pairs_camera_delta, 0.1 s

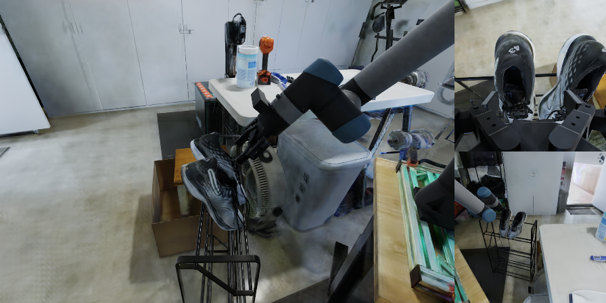R 32 1 601, -66 62 43, 4 -55 84, 85. Camera 382, 2 -83 -56

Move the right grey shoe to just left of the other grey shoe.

done
